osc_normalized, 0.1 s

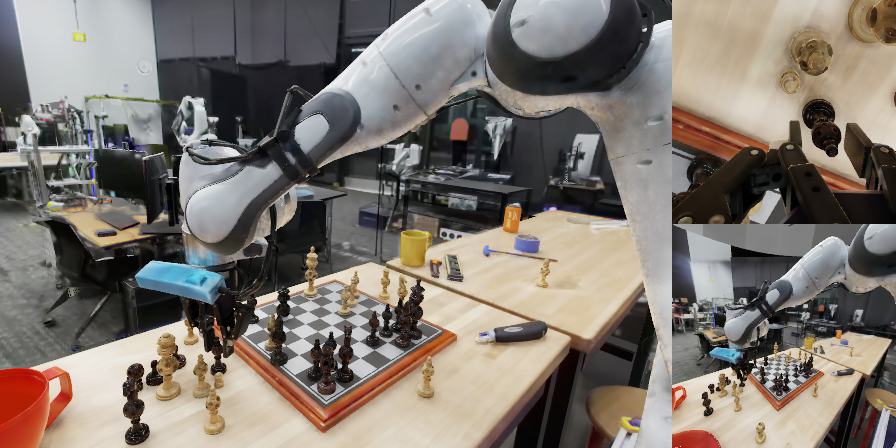R 582 237 48, -1 -1 -100, 91 42 -1, 34. Camera 38 477 419, 71 -66 -25, -67 -74 4

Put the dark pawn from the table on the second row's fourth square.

[0.000, 0.001, 0.002, 0.004, -0.004, 0.001, 1.00]
